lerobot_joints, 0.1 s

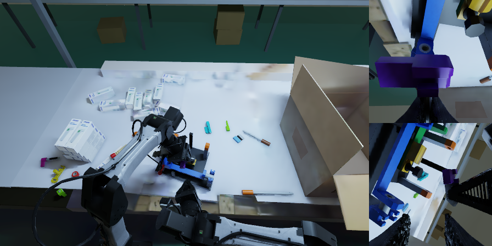R joints 78 71 45 -34 60 -52, 198 -7 190, 90 6 -42, 38 33 86, 33. L joints -25 103 96 -70 30 -112, 305 -6 194, -6 -53 -85, 99 -12 1, 8. Camera -53 -8 872, 62 3 -78, 4 -100 -1
{"right_j1.pos": 78.3, "right_j2.pos": 70.7, "right_j3.pos": 45.3, "right_j4.pos": -33.6, "right_j5.pos": 60.4, "right_j6.pos": -52.0, "right_grip.pos": 35, "left_j1.pos": -25.4, "left_j2.pos": 103.4, "left_j3.pos": 95.9, "left_j4.pos": -70.5, "left_j5.pos": 30.3, "left_j6.pos": -111.7, "left_grip.pos": 8}

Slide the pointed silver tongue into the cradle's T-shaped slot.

{"right_j1.pos": 84.4, "right_j2.pos": 73.5, "right_j3.pos": 40.3, "right_j4.pos": -26.1, "right_j5.pos": 71.9, "right_j6.pos": -61.1, "right_grip.pos": 35, "left_j1.pos": -25.6, "left_j2.pos": 104.2, "left_j3.pos": 97.7, "left_j4.pos": -71.6, "left_j5.pos": 32.8, "left_j6.pos": -113.1, "left_grip.pos": 0}
